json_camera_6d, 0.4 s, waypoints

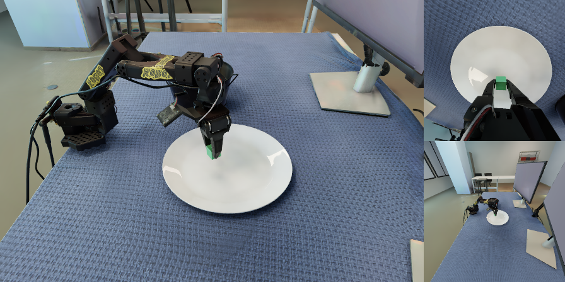R 3 17 519, 4 80 60, -48 -51 71, 18. Camera 388, -2 -78 -63
{"arm": {"position": [0.003, 0.017, 0.519], "rotation": [-0.874, 0.318, -0.368, -0.485, -0.511, 0.710], "gripper": 0.018}}

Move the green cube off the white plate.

{"arm": {"position": [-0.054, -0.028, 0.572], "rotation": [-0.560, 0.513, -0.650, -0.828, -0.318, 0.462], "gripper": 0.000}}
